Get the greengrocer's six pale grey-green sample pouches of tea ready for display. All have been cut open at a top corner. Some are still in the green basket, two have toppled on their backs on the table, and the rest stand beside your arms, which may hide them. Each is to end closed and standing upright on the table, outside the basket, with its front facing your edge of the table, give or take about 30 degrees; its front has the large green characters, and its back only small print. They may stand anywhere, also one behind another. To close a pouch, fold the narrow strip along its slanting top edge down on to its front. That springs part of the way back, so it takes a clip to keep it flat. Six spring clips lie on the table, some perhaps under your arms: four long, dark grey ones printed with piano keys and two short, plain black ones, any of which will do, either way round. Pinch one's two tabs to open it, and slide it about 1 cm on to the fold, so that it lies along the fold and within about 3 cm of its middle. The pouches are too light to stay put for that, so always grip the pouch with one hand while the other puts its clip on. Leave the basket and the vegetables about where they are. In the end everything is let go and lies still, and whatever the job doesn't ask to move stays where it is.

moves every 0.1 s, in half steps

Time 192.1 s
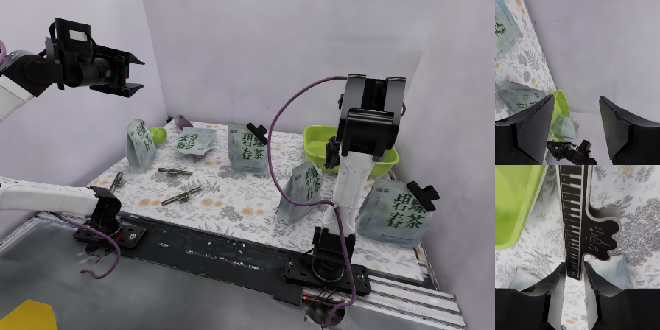C535 R574618421514594532532526409019 L427546421512524596525405520055

R510302578577414422490 L546572422469556525500
R484318564567410418490 L546570422470556527500
R462328553561406416490 L542566423472556526500
R433360543550402416490 L540560425474554526500
R414390533542398417490 L540556425476554525500
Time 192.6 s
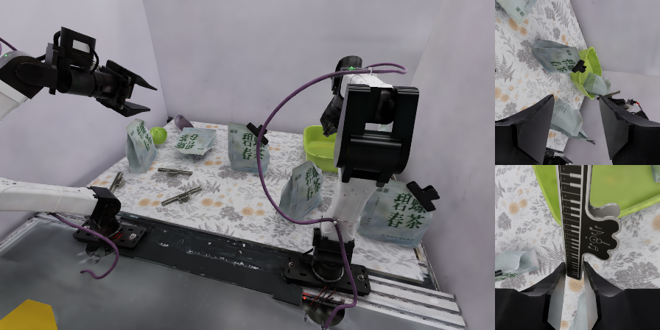C535 R568592429520570569580529447019 L434557410533542585543413526055

R393428524534396419490 L541552427476554525500
R380452517529394420490 L540552432476554527500
R368472510529392422490 L541550437475554529500
R361478506530390424490 L542552439475554529500
R356488496533390427490 L540548438477554529500
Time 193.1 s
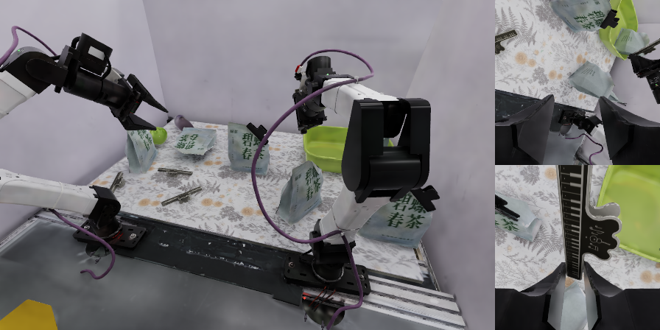C535 R543588428493559580598487517019 L443569399550562561565427521055

R351490492534388431490 L538546438478554526500
R348500482537388435490 L535542437480554526500
R346506472540388438490 L534540441479554524500
R347512460542386441490 L532538442479554524500
R346514449544386445490 L530538442477554525500
